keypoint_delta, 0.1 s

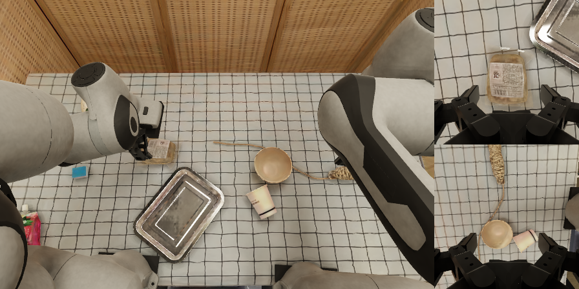R 269 572 240, 0 100 -5, -4 -5 -100, 85. L -190 764 321, 16 99 -1, -9 0 -100, 85. Camera 866, 1 93 38, 100 -1 0

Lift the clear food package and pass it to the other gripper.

L502518505500500500501501500
